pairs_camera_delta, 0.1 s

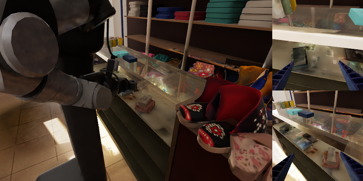R -61 -49 704, 25 -31 92, 97 12 -23, 103. L -321 -240 1172, 70 -8 71, 68 36 -64, 102. Camera 553, 0 -87 -49

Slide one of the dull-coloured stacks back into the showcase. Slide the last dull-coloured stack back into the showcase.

R: position x=+4 y=+10 z=+9 rotation rx=-0.5 ry=+0.8 rz=+0.5 grip=+1 | L: position x=-1 y=+5 z=+9 rotation rx=+0.0 ry=-0.8 rz=-0.4 grip=+1
